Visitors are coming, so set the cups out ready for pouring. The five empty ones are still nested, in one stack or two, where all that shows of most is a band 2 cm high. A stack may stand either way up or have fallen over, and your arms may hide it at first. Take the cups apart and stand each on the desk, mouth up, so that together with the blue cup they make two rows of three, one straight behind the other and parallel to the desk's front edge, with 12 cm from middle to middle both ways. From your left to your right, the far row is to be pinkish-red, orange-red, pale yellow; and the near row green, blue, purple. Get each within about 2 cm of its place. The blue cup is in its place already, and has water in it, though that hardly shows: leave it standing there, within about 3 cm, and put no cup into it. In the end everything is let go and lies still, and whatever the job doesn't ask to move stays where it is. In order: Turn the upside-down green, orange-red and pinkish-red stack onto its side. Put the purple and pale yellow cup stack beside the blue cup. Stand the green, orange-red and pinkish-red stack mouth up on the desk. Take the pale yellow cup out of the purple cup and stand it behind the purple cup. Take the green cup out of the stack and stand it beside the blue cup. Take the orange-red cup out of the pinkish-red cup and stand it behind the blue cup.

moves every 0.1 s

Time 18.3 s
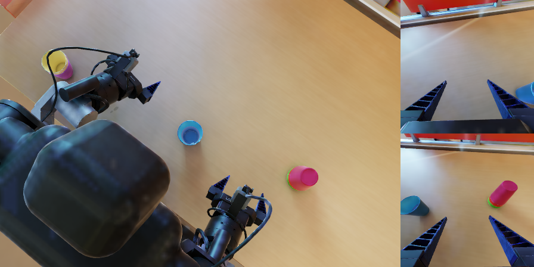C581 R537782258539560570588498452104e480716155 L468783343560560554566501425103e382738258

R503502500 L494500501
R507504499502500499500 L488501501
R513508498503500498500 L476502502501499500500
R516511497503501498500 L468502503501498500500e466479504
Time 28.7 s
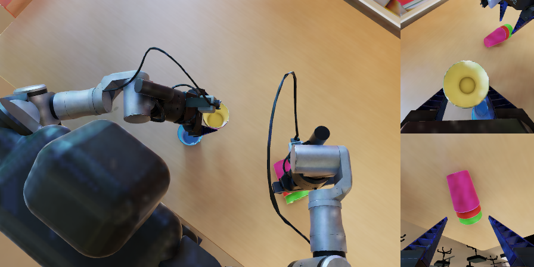C581 R576795255502599487599500512102e563704208 L520788305575565492489500401071e403742302

R496482513511513501500 L516506466500510501490
R496486510510511501500 L512508466500509501490
R497489508508509500500 L510508465500509500490
R497494503504524500500 L505511465500508501490
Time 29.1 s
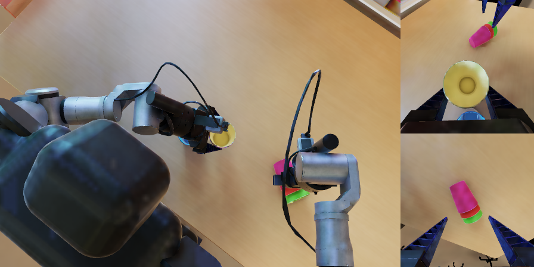C581 R575789259500600500600500491102e564701202 L524791291573566482476500403071e409743301

R498498501501538500500 L504511465500508501490
R500500499500547500500 L501515468500507500490
R500501499500553500500 L500517471500506500490
R500501499500554500500 L498515481500504501490e503500501
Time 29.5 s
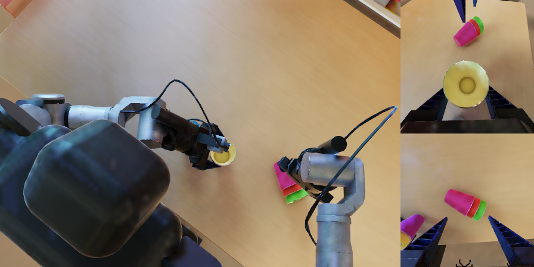C581 R575789259500600500568500427102e563703201 L524797279570567476468500405071e410744298

R499501499500553500500e493514495 L500509490e502498505
R500501499500553500500e493515493 L500506498
R500501499500554501500 L500504498
R501500499500554501500 L500502500501501500526
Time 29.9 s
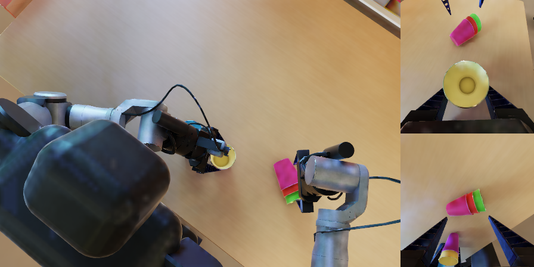C581 R575789259500600500492500400102e561708198 L524799277570567475467500406076e411744299

R500500499500554500500 L500501500501501500526
R499500499500553500500 L498493501500501500519
R498501500500552500500 L495486501500500500505
R499501499500544500500 L491475504500500499506
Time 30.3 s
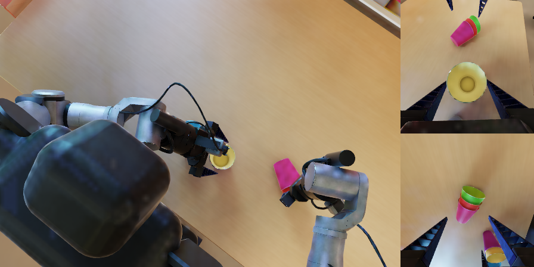C581 R575789259500600500423500437102e559711195 L522796278570567475466500406099e409743300

R498500500501535500500 L486470505500500499505e486494513
R499500500500526500500 L488474505
R499500500500511500500 L490477503
L491479503
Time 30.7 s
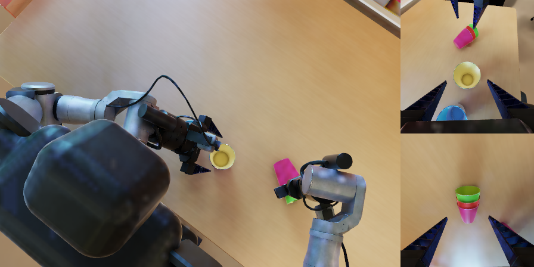C581 R575789259500600500407500462102e557713194 L517785280570567475467500406103e404741304

L491482503
L493485502
L494489502
L496492501
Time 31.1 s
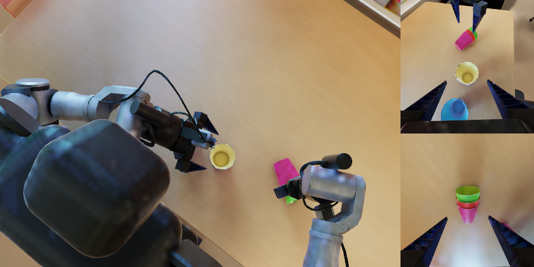C581 R575789259500600500407500462102e557713194 L514780281570567475466500406103e402740306

L497494501
L497495501
L498495501
L498495501
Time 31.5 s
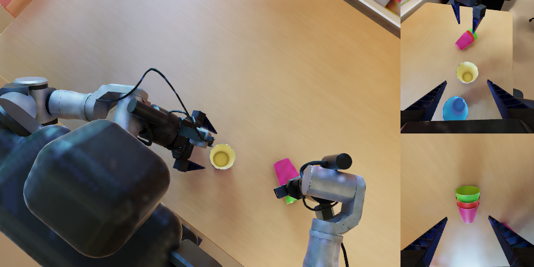C581 R575789259500600500407500462102e557713193 L513778281570567475466500406103e401740307

L498495501
L498495501
L498496501
L499498501
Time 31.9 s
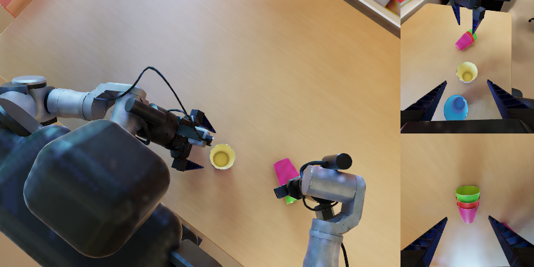C581 R575789259500600500407500462102e557713193 L512776281570567475466500406103e401739307

Re503495499
Re503495499
hold
hold
